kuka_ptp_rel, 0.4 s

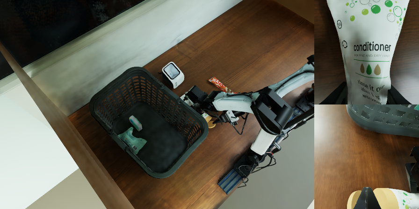R joints 63 123 69 23 -5 -26, 233 269 74, 29 82 -50, 93 -13 34, 0. L joints 8 102 55 -26 13 8, 354 266 23, 30 -18 -94, -5 -98 17, 39. Camera 121 720 1011, 35 -28 -89, -64 -77 -1

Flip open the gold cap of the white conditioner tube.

R: PTP_REL {A1 -0.05, A2 0.02, A3 -0.01, A4 0.40, A5 -0.29, A6 -0.20}
L: GRIP(28.1)
